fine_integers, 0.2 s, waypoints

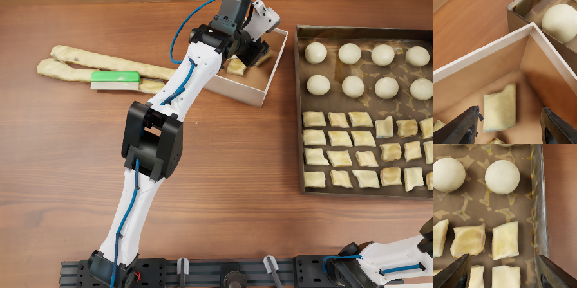R 315 -528 124, 64 -1 -77, -2 -100 0, 51. L 553 -87 98, 40 -56 -72, -80 -59 1, 47. Camera 38 27 919, 29 0 -96, -2 -100 -1
31482,-52763,12445,29464,-308,10665,5146,55250,-8673,9779,23555,-11850,9374,4747

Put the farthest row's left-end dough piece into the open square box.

31574,-52722,12404,29437,-331,10703,5266,50808,-5588,14779,23729,-11812,9070,4826
